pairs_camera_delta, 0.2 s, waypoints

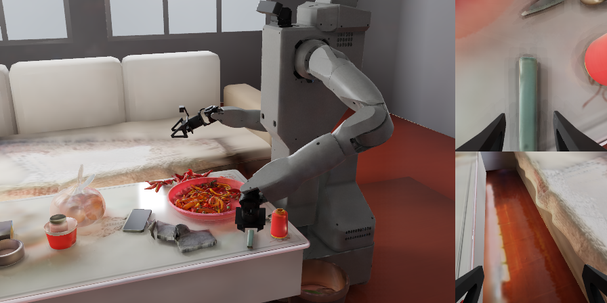R -262 -93 2301, -91 42 7, -9 -34 94, 89. L 82 274 1670, 6 63 77, 100 2 -9, 43. Camera 886, 0 -94 -34

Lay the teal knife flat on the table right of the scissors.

R: position x=+0 y=+0 z=+0 rotation rx=+0.1 ry=+0.3 rz=+0.2 grip=-1 | L: position x=-2 y=+17 z=+11 rotation rx=-0.8 ry=-0.7 rz=+0.3 grip=+1
